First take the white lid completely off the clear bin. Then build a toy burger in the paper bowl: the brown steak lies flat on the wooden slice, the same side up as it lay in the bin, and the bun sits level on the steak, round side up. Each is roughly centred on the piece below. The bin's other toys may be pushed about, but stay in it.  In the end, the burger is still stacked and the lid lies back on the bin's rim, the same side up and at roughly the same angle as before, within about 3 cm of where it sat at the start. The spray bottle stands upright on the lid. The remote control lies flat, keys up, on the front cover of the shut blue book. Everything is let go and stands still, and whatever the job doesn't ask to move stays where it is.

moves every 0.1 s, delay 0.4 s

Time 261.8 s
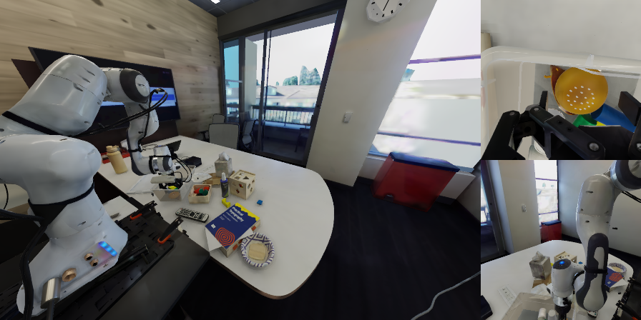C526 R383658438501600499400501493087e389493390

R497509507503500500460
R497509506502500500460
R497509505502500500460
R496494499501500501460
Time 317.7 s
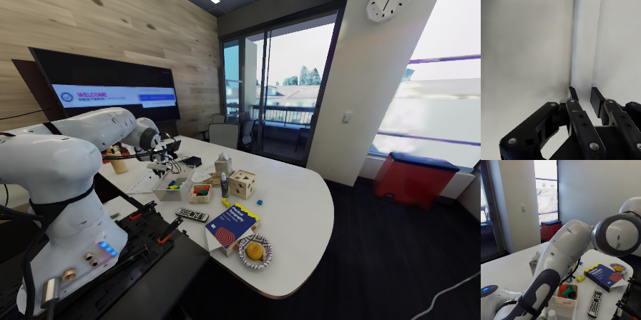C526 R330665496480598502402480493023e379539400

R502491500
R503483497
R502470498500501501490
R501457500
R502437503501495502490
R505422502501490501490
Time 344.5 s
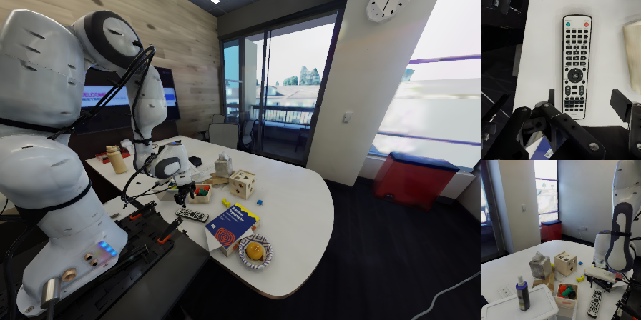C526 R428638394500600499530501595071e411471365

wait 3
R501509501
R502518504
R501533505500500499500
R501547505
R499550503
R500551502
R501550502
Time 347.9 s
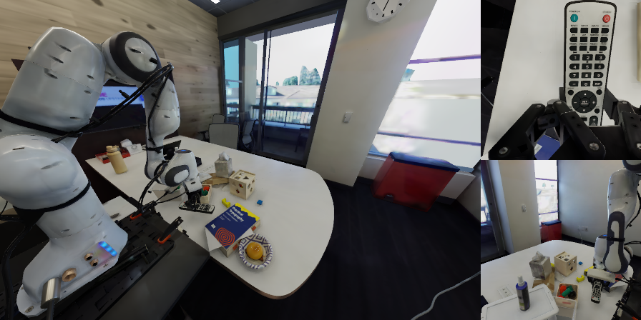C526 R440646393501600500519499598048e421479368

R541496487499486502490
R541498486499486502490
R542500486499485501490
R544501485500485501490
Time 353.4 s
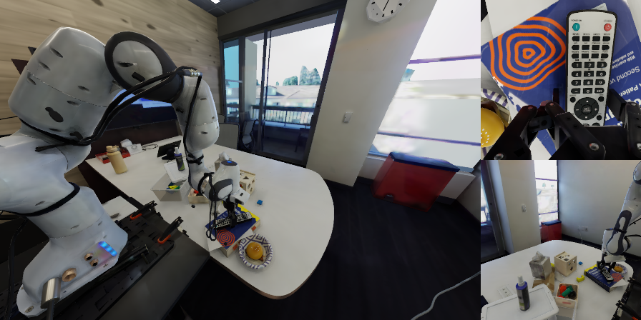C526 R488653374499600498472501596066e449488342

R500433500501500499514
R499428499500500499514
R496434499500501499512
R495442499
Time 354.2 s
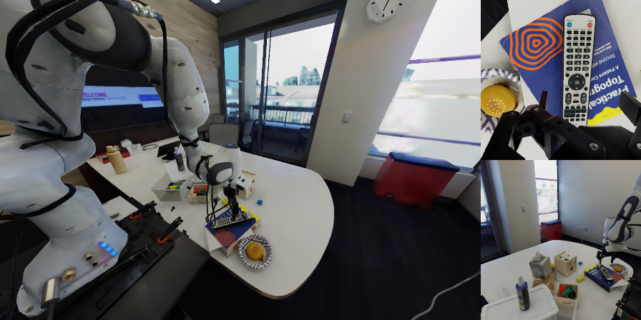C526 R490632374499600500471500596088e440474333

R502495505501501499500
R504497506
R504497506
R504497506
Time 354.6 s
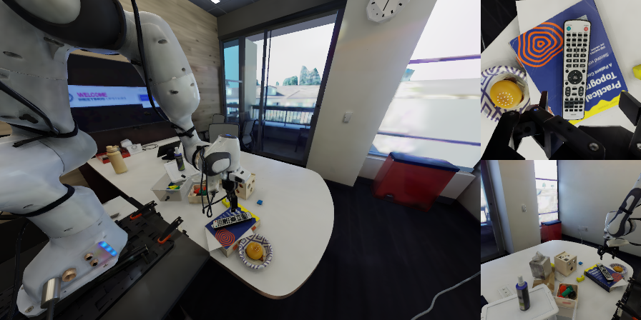C526 R489624373499600499471500596087e433468331

R504497506
R504497506
R504497506
R504497506
R503498505
R502498503
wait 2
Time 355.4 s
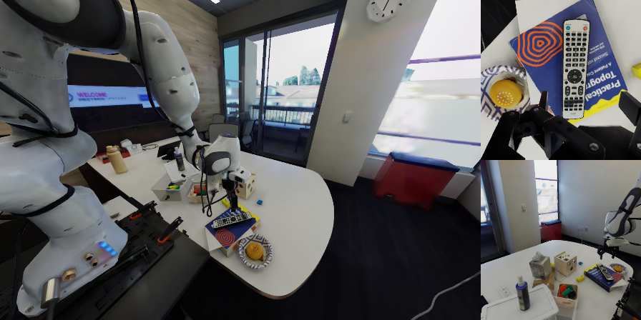C526 R489624374499600500471500596087e433468331

hold
hold
hold
hold
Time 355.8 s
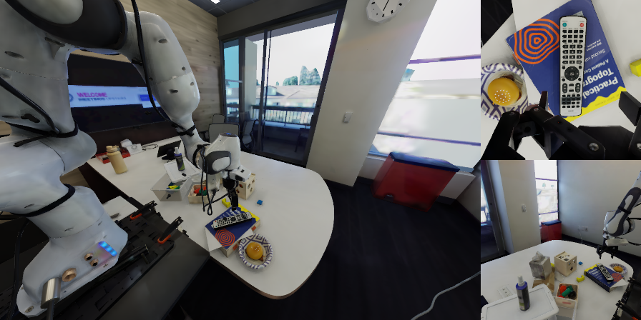C526 R490623375500600500472500596087e433468331

hold
hold
hold
hold
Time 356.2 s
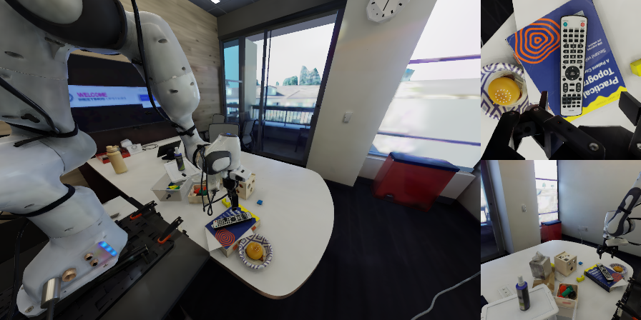C526 R490623375500600500472500596087e433468331

hold
hold
hold
hold
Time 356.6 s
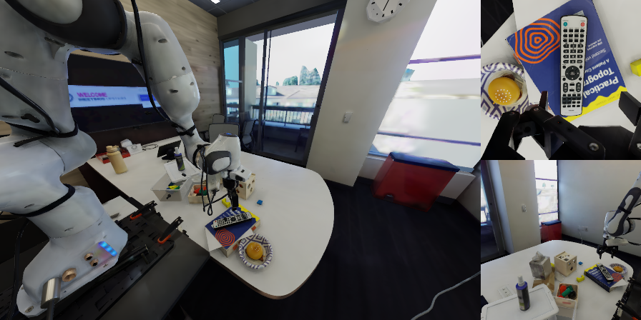C526 R490623375500600500472500596087e433468331

hold
hold
hold
hold
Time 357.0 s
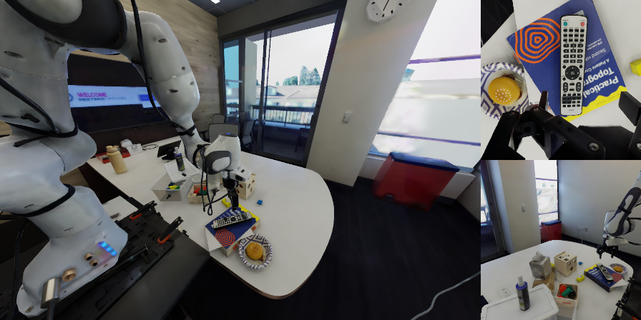C526 R490623375500600500472500596087e433468331

done
